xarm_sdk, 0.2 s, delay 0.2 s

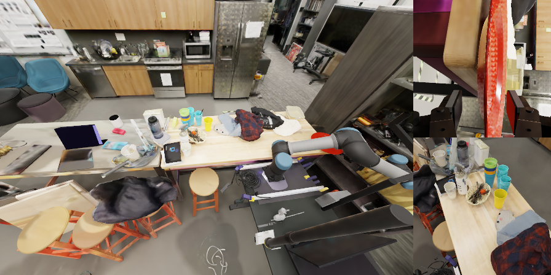R -627 -40 20, 44 -88 -19, 8 -18 98, 40. Camera 662 436 980, -11 -65 -75, -99 16 0
arm.set_servo_cartesian([-627.2, -40.4, 20.2, 101.2, -0.6, 26.7])
arm.set_gripper_position(398)

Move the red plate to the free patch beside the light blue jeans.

arm.set_servo_cartesian([-624.2, -46.4, 20.2, 101.4, -0.2, 26.8])
